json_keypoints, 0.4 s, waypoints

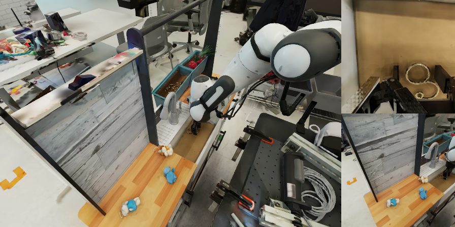R 599 -191 27, -6 -2 -100, -18 98 -1, 55. Camera 346 403 800, 42 -56 -71, -80 -60 0
{"arm": {"points": [606.1, -188.5, 146.8, 606.0, -227.4, 27.3, 592.3, -154.1, 26.7]}}

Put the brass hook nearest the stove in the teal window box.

{"arm": {"points": [604.6, -187.3, 144.6, 599.6, -206.6, 25.0, 593.6, -173.1, 24.7]}}
